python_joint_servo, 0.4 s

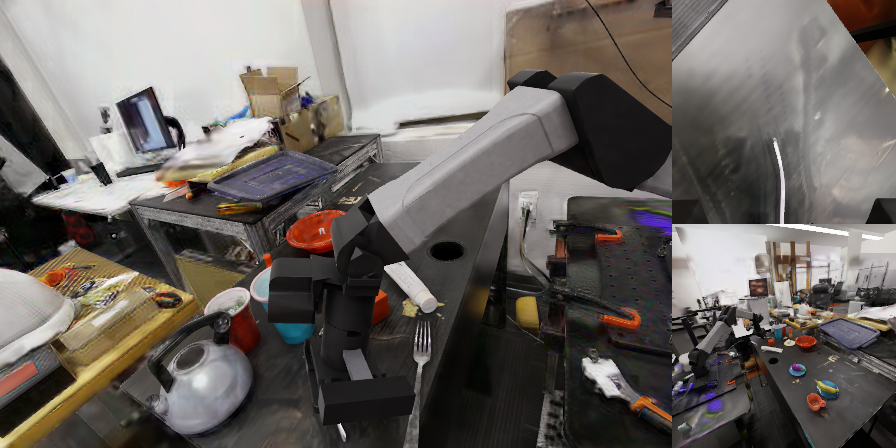R joints 37 150 126 -46 -9 -96, 474 341 19, 17 32 -93, 68 65 34, 35. Camera 229 544 439, 55 -69 -47, -83 -51 -22
arm.servo_j([0.653, 2.621, 2.197, -0.808, -0.157, -1.670])
arm.gripper.move(0.035)

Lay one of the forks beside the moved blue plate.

arm.servo_j([0.644, 2.638, 2.185, -0.782, -0.136, -1.667])
arm.gripper.move(0.000)
